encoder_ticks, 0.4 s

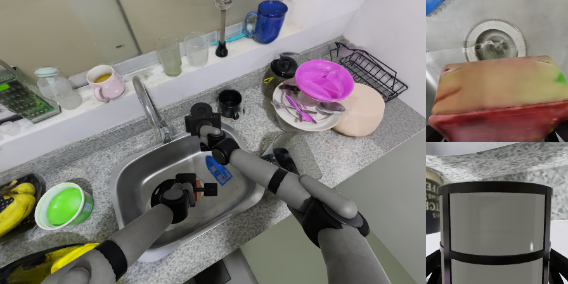R joints -40 39 -45 -79 -104 -4 -39, 667 -270 265, 84 -26 -47, 31 95 5, 84. L joints -75 -12 -107 -59 29 28 -32, 452 -102 159, 19 -7 -98, -87 44 -20, 67. Camera 276 -129 833, 42 -20 -89, -45 -89 -1
1597,2493,1531,1146,870,1999,1602,84,1193,1916,831,1375,2374,2372,1678,67

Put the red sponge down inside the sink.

1599,2467,1528,1189,813,2012,1640,44,1252,1867,823,1436,2346,2383,1686,28
